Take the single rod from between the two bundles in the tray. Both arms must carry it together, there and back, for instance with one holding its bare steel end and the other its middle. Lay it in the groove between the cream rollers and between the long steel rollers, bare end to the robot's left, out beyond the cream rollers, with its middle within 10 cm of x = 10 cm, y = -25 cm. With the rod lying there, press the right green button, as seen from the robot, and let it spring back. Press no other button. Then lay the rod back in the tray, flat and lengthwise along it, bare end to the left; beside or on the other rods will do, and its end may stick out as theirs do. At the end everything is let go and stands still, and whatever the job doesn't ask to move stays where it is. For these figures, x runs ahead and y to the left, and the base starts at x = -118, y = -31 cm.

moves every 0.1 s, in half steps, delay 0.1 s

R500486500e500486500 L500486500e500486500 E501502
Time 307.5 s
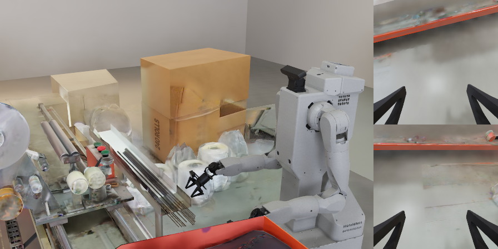C520 R504807789425563479465490593089e648774833 L553813659431565468469513594089e692774714 E500527

R497470501e497472501 L501472498e499472502
R497456501e497460501 L501460498e499462502
R497454501e497458501 L501456498e499458502
R497454501e497456501 L501454498e499456502
R497454501e497454501 L501454498e499456502
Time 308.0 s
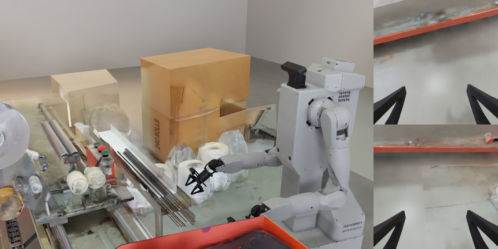C520 R504801789425563479465490593089e648769833 L553807659431566468469513594089e692769714 E500527

R497454501e498454499 L501456498e499456502
R497454501e498454499 L501456498e501454503
R498454499e498454499 L500456500e499454502
R500454500e500454500 L502456501e499456502
R500454500e500456500 L501454498e499456502
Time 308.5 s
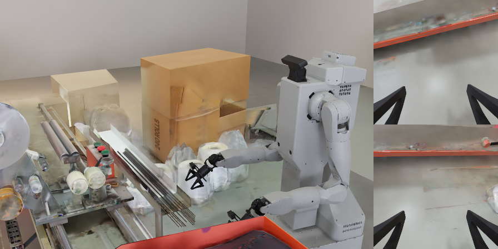C520 R504792789425563479465490593089e648760833 L553798659431565468469513594089e692760714 E500527

R500454500e500456500 L500456500e499456502
R498454499e498454499 L500456500e499454502
R498454499e498454499 L502456501e499454502
R498454499e498454499 L500454500e499454502
R500454500e500454500 L500456500e499456502
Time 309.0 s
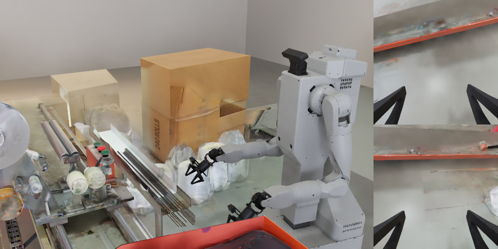C520 R504784789425563479465490593089e648752833 L553789659431565468469513594089e692752714 E500527

R500454500e500454500 L502456501e499456502
R500454500e500454500 L502456501e499456502
R500454500e500454500 L502456501e499454502
R499454502e500454500 L500456500e499454502
R500454500e500454500 L500456500e499456502
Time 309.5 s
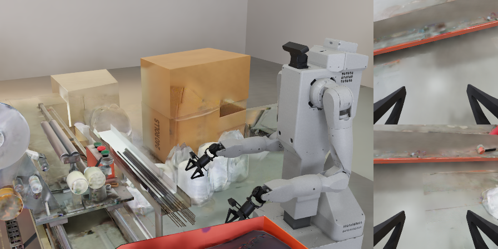C520 R504775789425563479465490593089e648743833 L553781659431565468469513594089e692743714 E500527

R500454500e499456502 L500456500e499456502
R500454500e500456500 L500456500e499456502
R498454499e500454500 L500456500e500454500
R498454499e498454499 L502454501e502454501
R500454500e500454500 L500454500e500454500
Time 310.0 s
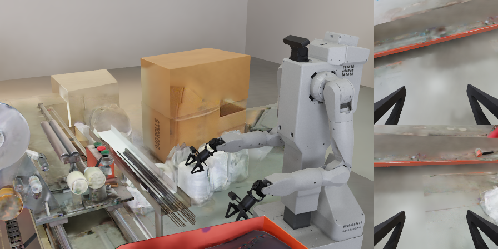C520 R504766789425563479465490593089e648734833 L553772659431565468469513594089e692734714 E500527

R500454500e500456500 L500456500e499456502
R500454500e500454500 L502456501e499456502
R500456500e500454500 L500456500e500454500
R500456500e500454500 L500456500e500454500
R500454500e500454500 L502456501e500454500
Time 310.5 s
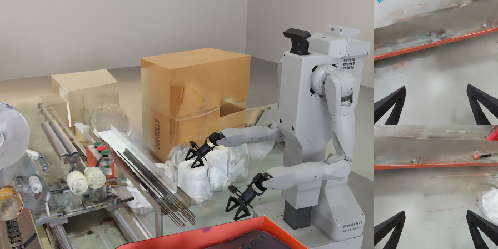C520 R504757789425563479465490593089e648725833 L553763659431565468469513594089e692725714 E500527

R500454500e500456500 L500454500e500456500
R500454500e500456500 L500456500e500456500
R500456500e500454500 L502456501e500454500
R500454500e500454500 L500454500e500454500
R500454500e500454500 L500454500e499454502
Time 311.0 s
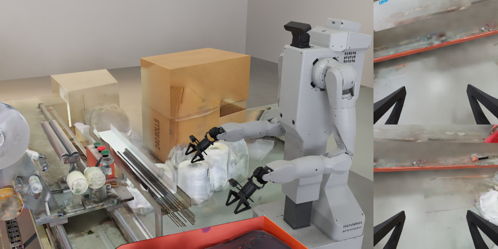C520 R504749789425563479465490593089e648717833 L553754659431565468469513594089e692717714 E500527

R500456500e500454500 L501456498e499456502
R500456500e500454500 L502456501e500456500
R500454500e500454500 L500456500e500454500
R500454500e500454500 L500456500e500454500
R498454499e500454500 L500456500e500454500
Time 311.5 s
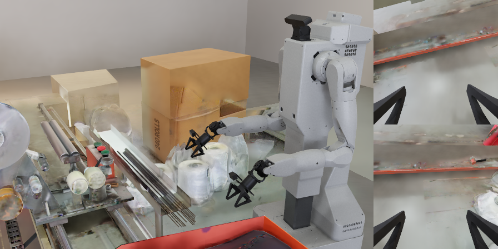C520 R504740789425563479465490593089e648708833 L553746659431565468469513594089e692708714 E500527

R500454500e500456500 L500454500e500456500
R500454500e500456500 L500454500e500456500
R500456500e500456500 L500456500e500456500
R500456500e500454500 L502456501e499454502
R500454500e500454500 L500454500e499454502
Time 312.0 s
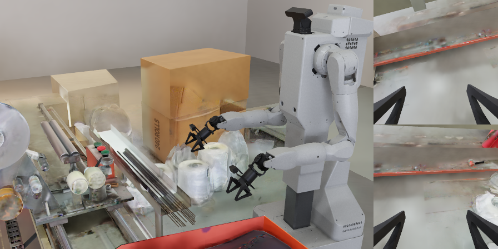C520 R504731789425563479465490593089e648699833 L553737659431565468469513594089e692699714 E500527

R500454500e500454500 L500454500e500454500
R500454500e500454500 L502456501e502454501
R500454500e500454500 L500456500e500454500
R500454500e500456500 L500456500e500456500
R500454500e500456500 L502456501e500456500
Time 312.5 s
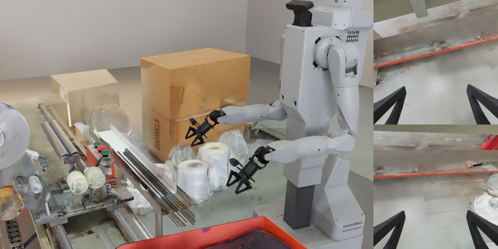C520 R504723789425563479465490593089e648691833 L553729659431565468469513594089e692691714 E500527

R500456500e500456500 L500454500e500456500
R500456500e500454500 L500456500e500454500
R500456500e500454500 L500456500e500454500
R500454500e500454500 L500454500e499454502
R500454500e500454500 L502454501e499454502
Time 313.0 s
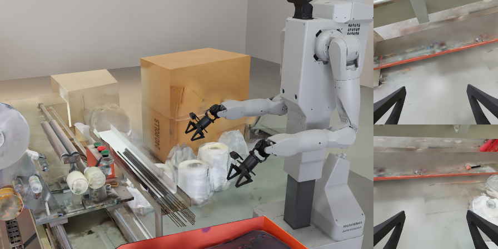C520 R504714789425563479465490593089e648682833 L553719659431565468469513594089e692682714 E500527

R500454500e500454500 L499454502e500454500
R500466500e500466500 L500468500e500466500
R500480500e500482500 L502482501e500482500
R500492500e500492500 L502494501e502492501
Re500496500 Le500496500
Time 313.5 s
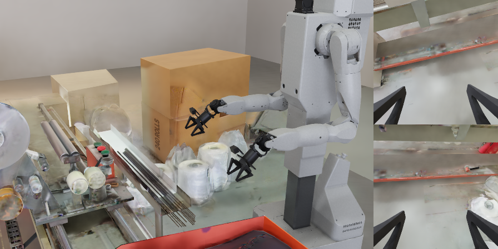C520 R504707789425563478465490593089e648675833 L553713659431565468469513594089e692675714 E500527

Re500496500 Le500496500
Re500496500 Le499496502
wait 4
R501484498e500484500 L500484500e500484500
R500470500e500470500 L500468500e500470500
R500460500e500458500 L500458500e500458500
R500456500e500456500 L500454500e500456500
R500456500e500454500 L500454500e500454500
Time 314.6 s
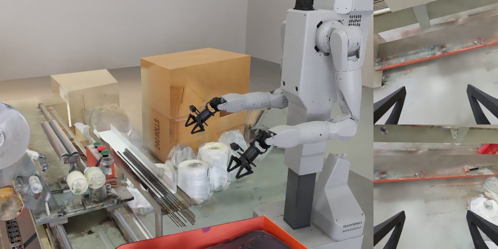C520 R504703789425563478465490593089e648671833 L553709659431565468469513594089e692671714 E500527

R500454500e500454500 L498454499e500454500
R500454500e500454500 L498454499e498454499
R500454500e500456500 L500454500e500456500
R500454500e500456500 L500456500e500456500
R500456500e500456500 L500456500e500456500
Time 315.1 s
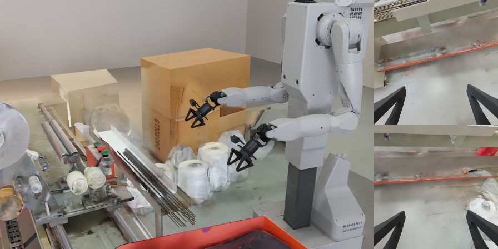C520 R504694789425563478465490593089e648662833 L553700659431565468469513594089e692662714 E500527

R500456500e500454500 L500456500e500454500
R500454500e500454500 L500456500e500454500
R500454500e500454500 L502456501e500454500
R500454500e500454500 L502454501e500454500
R500454500e500454500 L500454500e500454500
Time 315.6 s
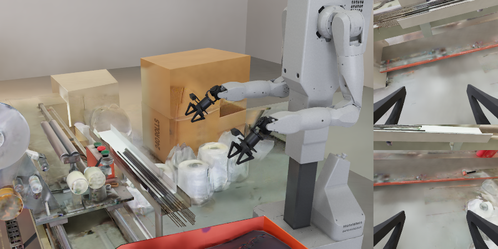C520 R504685789425563478465490593089e648653833 L553691659431565468469513594089e692654714 E500527

R500454500e500454500 L500454500e500454500
R501454498e500456500 L500456500e500456500
R500454500e500456500 L500456500e499456502
R500456500e500456500 L500456500e499456502
R500454500e500454500 L500454500e500454500
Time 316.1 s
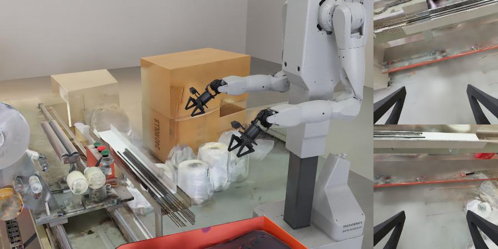C520 R504677789425563478465490593089e648645833 L553682659431565468469513594089e692645714 E500527

R500454500e500454500 L501454498e500454500
R500454500e500454500 L500454500e500454500
R500454500e500454500 L500454500e500454500
R500456500e500454500 L500456500e500454500
R500462500e500460500 L500462500e500460500
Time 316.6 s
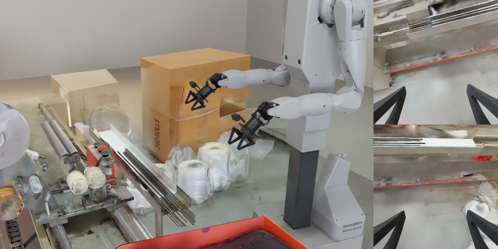C520 R504668789425563478465490593089e648636833 L553673659431565468469513594089e692636714 E500527

R500474500e500476500 L500476500e500476500
R500486500e500488500 L500488500e500488500
R500496500e500496500 L500496500e500496500
Re500498500 Le500498500
Re500498500 Le500498500
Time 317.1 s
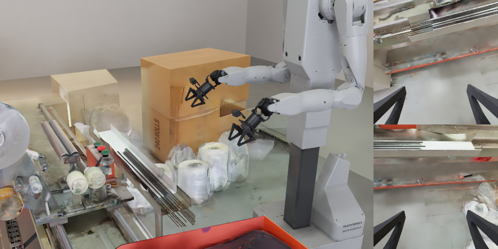C520 R504664789425563478465490593089e648632834 L553670659431565468469513594089e692632714 E500527

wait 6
R507500505503494497500 L505500510499506497500
R514502509506490496500 L511502518498512493500
R529508527515478493492 L522504539494524485494
R544514538523468489492 L535508550491532478494
R554520553528460486488 L545510560490538473491
R556522560531456485493e477452653 L547512559488540473495
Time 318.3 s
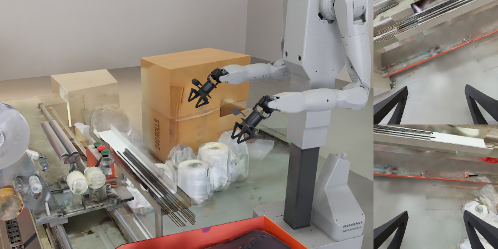C520 R510666791433569472449486585079e647630846 L556671669434572479488518598082e698631706 E500527

R561520561533452484488e468440658 L545508560488542475492
R568524562534448482493e459428661 L543508559488542475495
R574526568536444481488e452414663 L542508557488542473492
R580528574541442480493e445402663 L536502555488542475495
R584528580543438479488e436390660 L533498556487540476491
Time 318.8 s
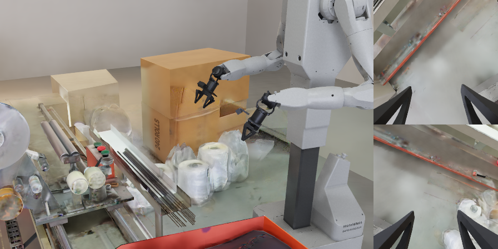C520 R520670799449580468426479564060e641621871 L569677687449586495531524592070e704625687 E500527

R588530581544434477493e430382652 L536504578490542473494e493512538
R593530587547430474488e425374643 L549516608495548466492
R593530592547428474493e421372631 L553518599492550468495
R594530596549428475488e420372616 L536504567490544475492
R591526599549428475493e420374601 L525496543486540478494e462484451
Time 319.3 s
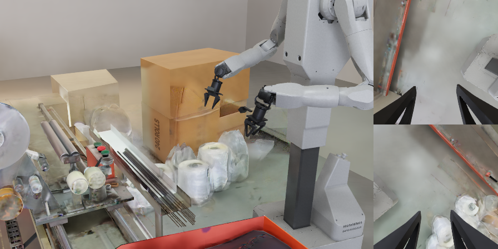C520 R535677807470591471407479532041e633607891 L580681709471596505568516572057e702626688 E500527

R588524600549428475488e424382586 L521496543486540478492e457490466
R585522597546430476492e432396567 L527502562491542478495
R574518591543436479489e442412550 L528504571493540477492
R555510578538446483494e455434533 L524502553490536480495
R522498548522468493494 L508498526492526487495e471506515
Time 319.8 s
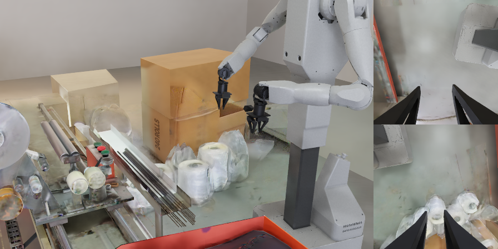C520 R553683821495599490401494484024e621590904 L589683724492600504589505545046e693624680 E500527

R500492517509484499500 L497494514494516494500e489512532
R505496504503492499500 L499498515499506497500
R506500500 L514504526504504495500
L504500506
hold
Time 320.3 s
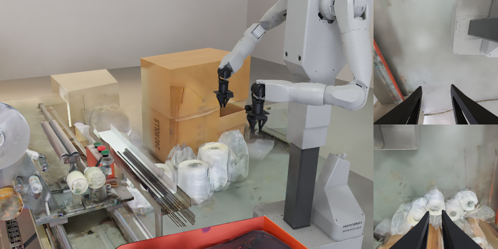C520 R556683828500600500405500468018e617585906 L590683728500600500595500532042e688625682 E500527

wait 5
B505500500
B510501501
B515501502
B518501503
R498496499 B520501503
R497496501 B520501503
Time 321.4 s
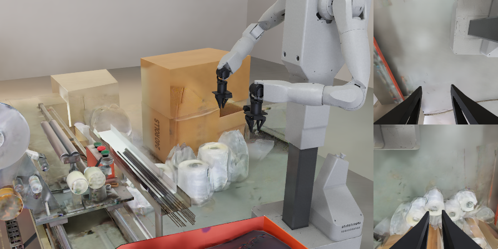C520 R553683827500600500405500468018e614585905 L588683727500600500595500533042e685625681 E500527

B520501503
B520501503
B520502503
B520502502
B520502502
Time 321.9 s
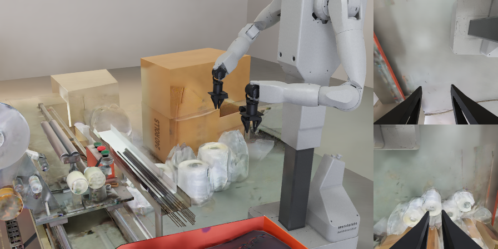C520 R547683823500600500406500467018e607585902 L582683724500600500594500533042e680625679 E500527

B520502502
B520501503
B520501503
B520501503
B520502503
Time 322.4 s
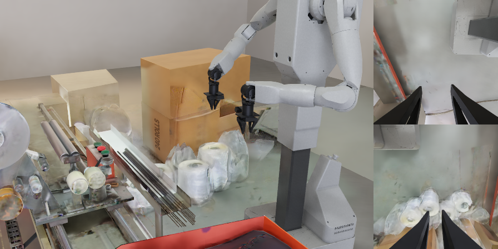C520 R541683821500600500406500466018e601585900 L577683721500600500594500534042e675625677 E500527

B520502503
B520502502
B520502503
B520501503
B520501503
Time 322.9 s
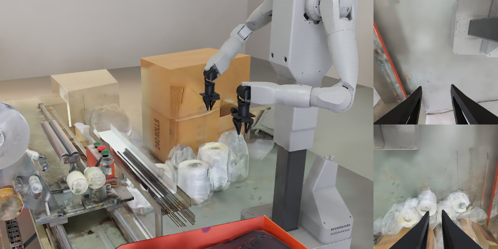C520 R535683817500600500406500466018e594585897 L571683718500600500594500535042e670625675 E500527

B520501503
B519501502
B519502503
B519502503
B520502503
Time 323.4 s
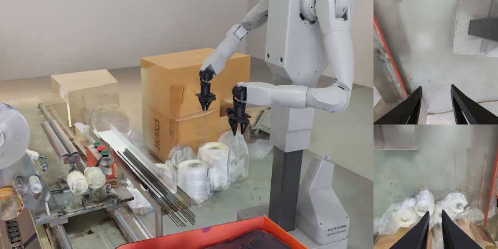C520 R528683814500600500406500465018e587585894 L565683715500600500594500535042e664625672 E500527

B520502503
B520501502
B520501502
B520501503
B520502503
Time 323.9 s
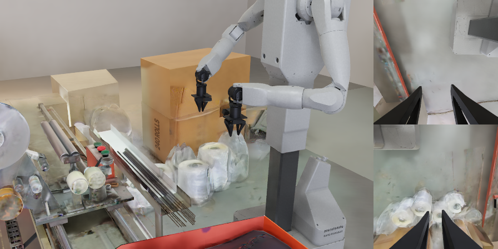C520 R522683811500600500407500464018e580585891 L560683712500600500593500536042e659625670 E500527

B520502503
B520502503
B520502503
B520501502
B520501503
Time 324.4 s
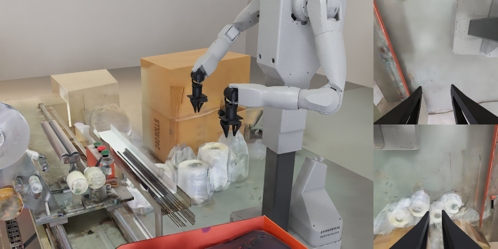C520 R516683807500600500407500464018e574585888 L555683709500600500593500537042e655625668 E500527

B520501503
B520501503
B520502503
B520502503
B520502502
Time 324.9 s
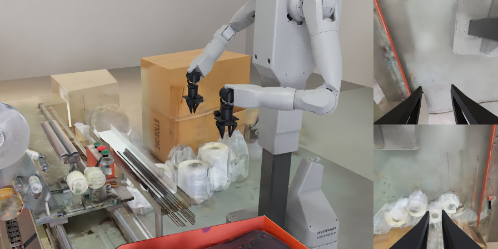C520 R509683804500600500407500463018e566585885 L549683706500600500593500537042e649625665 E500527

B520502502
B520501503
B520501503
B520501503
B520501503
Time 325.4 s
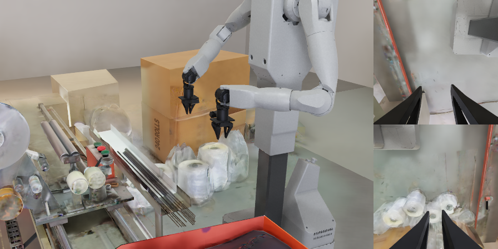C520 R503683800500600500407500462018e560585882 L543683702500600500592500538042e644625663 E500527

B520502503
B520502502
B520502502
B520502503
B520501503
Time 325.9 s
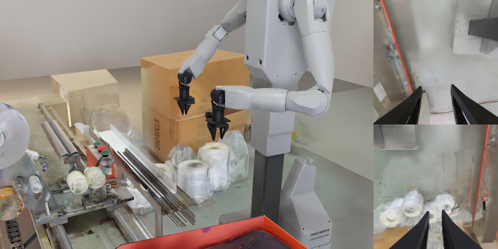C520 R497683797500600500408500462018e553585879 L538683699500600500592500539042e639625660 E500527

B520501503
B520501503
B520501503
B520502503
B520502503
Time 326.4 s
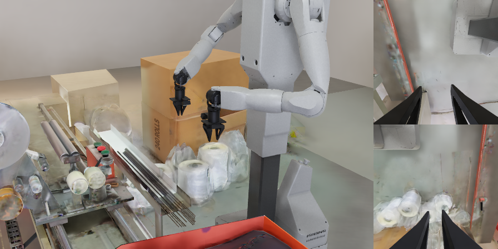C520 R491683793500600500408500461018e546585875 L533683696500600500592500539042e634625658 E500527

B520502502
B520501502
B520501503
B520501503
B519502503
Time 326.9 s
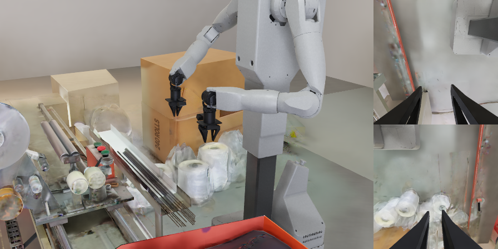C520 R485683789500600500408500460018e540585872 L527683693500600500592500540042e629625655 E500527

B520502503
B520502502
B520501502
B520501503
B520501503
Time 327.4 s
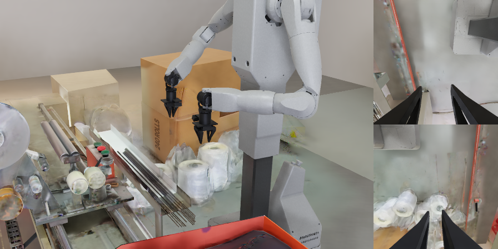C520 R479683786500600500409500460018e533585869 L522683689500600500591500541042e624625652 E500527

B520501503
B520502503
B520502503
B520502503
B520501503
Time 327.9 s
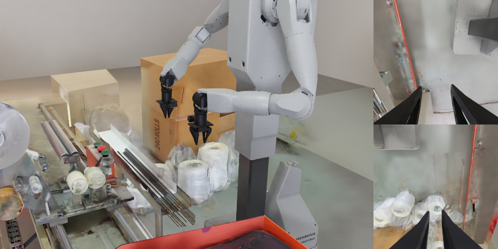C520 R473683782500600500409500459018e526585866 L517683686500600500591500541042e619625650 E500527

B520501502
B520501502
B520502503
B520502503
B520502503
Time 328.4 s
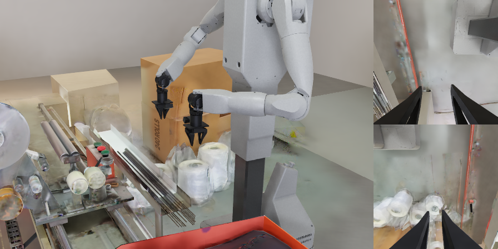C520 R467683778500600500409500458018e520585862 L511683683500600500591500542042e613625647 E500527

B520501503
B520501503
B520501503
B520501503
B520502503
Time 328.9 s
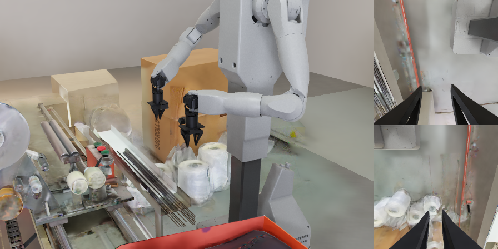C520 R461683774500600500410500457018e513585859 L506683679500600500590500543042e608625645 E500527

B520502502
B520502502
B520501502
B520501503
B520501503
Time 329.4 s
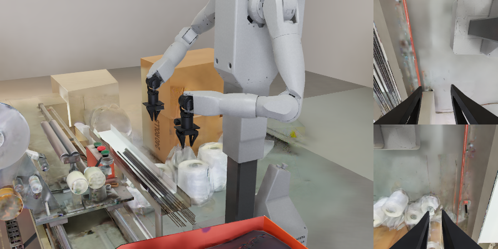C520 R456683771500600500410500457018e507585856 L501683676500600500590500543042e604625642 E500527

B520501503
B520502503
B520502503
B520502503
B520501503
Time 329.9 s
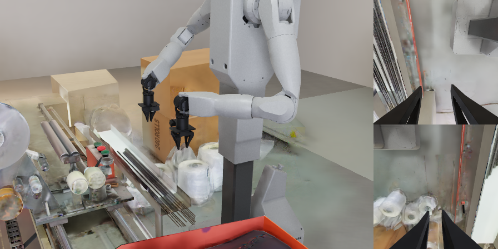C520 R449683767500600500410500456018e500585852 L496683672500600500590500544042e599625639 E500527

B520501503
B520501503
B520501503
B520502502
B520502502
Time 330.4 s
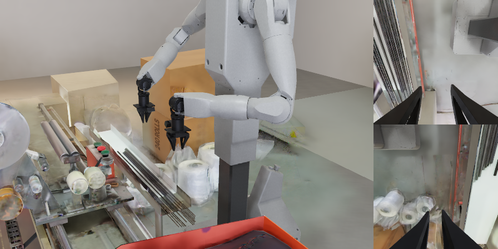C520 R443683763500600500410500455018e494585848 L491683668500600500589500545042e594625636 E500527

B520502503
B520501503
B520501503
B520501503
B519501503
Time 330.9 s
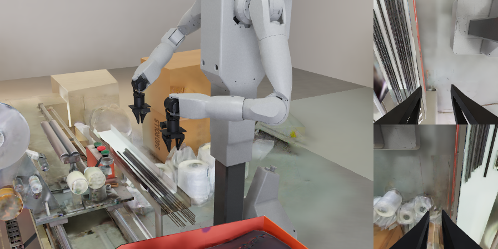C520 R437683759500600500411500455018e487585845 L485683665500600500589500545042e589625633 E500527

B519501502
B520502502
B520502503
B520502503
B520501503
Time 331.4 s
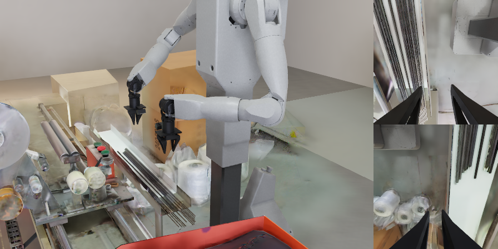C520 R432683755500600500411500454018e481585841 L480683661500600500589500546042e584625630 E500527

B520501503
B520501503
B520501503
B520502502
B520502502
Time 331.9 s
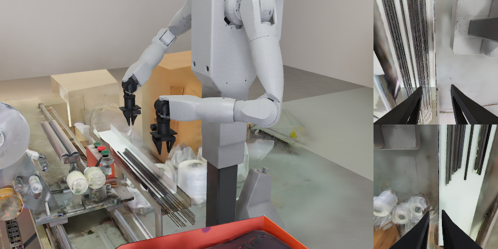C520 R426683751500600500411500454018e474585838 L475683658500600500588500547042e579625628 E500527

B520502503
B520501503
B520501503
B520501503
B520501503
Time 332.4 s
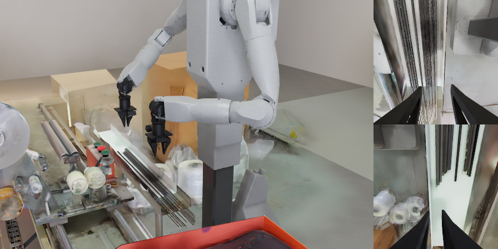C520 R420683747500600500412500453018e468585834 L470683654500600500588500547042e574625625 E500527

B520501503
B520501503
B520502502
B520502502
B520502503
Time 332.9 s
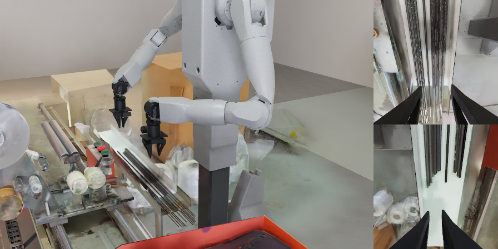C520 R415683743500600500412500452018e462585830 L465683650500600500588500548042e569625622 E500527

B520501503
B520501503
B520501503
B515501502
B510501501
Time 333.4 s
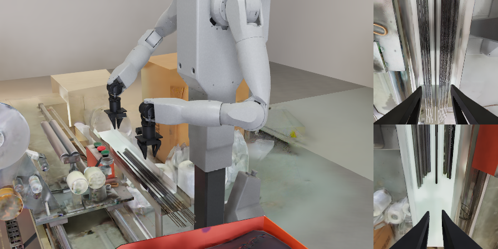C520 R409683739500600500412500452018e456585827 L461683647500600500587500549042e565625619 E500527

B506501500
hold
hold
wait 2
R503514499 L503512499
R504530500 L504528500
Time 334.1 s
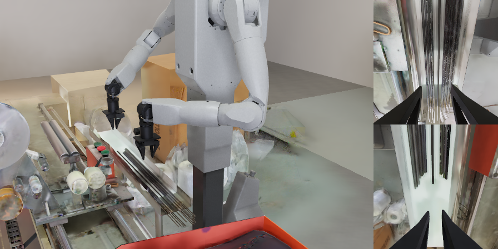C520 R407683738500600500413500451018e454586825 L459683645500600500587501549042e563625619 E500527

R509564500 L512560502
R517592498 L519584506e524518564
R518604496 L518590513e520520575
R516600495501500498500 L516586520
R507570495 L511560522
